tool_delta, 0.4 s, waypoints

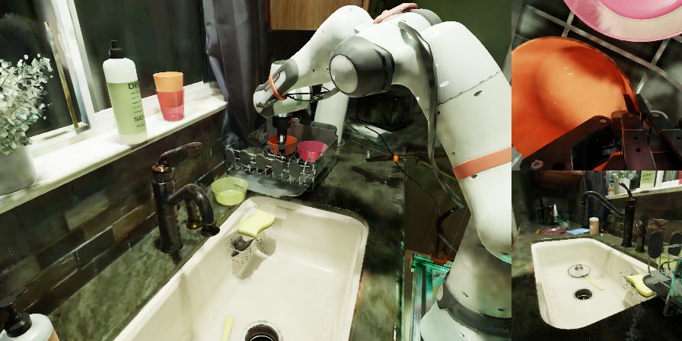R 102 442 1068, 5 97 24, -11 24 -96, 3. Camera 521, 0 45 90, 100 0 0

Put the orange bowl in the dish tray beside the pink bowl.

R502502503500500500499
